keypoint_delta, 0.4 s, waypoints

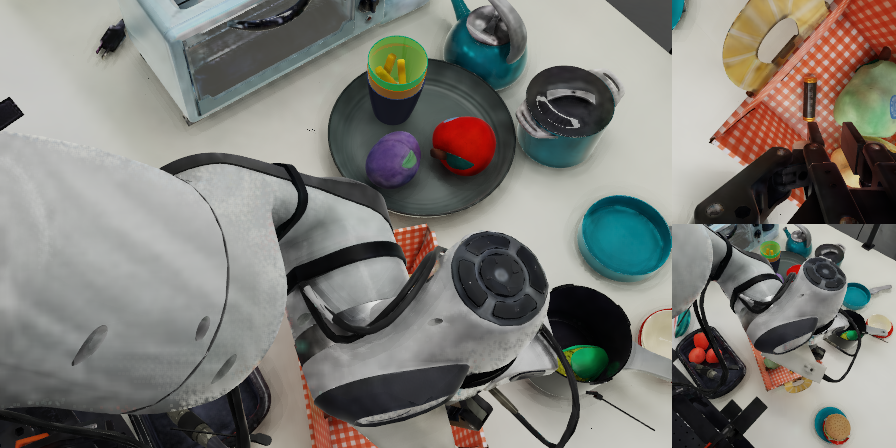R 82 845 229, -8 100 3, -79 -8 61, 22. Camera 960, 0 89 45, 100 0 0

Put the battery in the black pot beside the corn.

R501593501500501498492498503
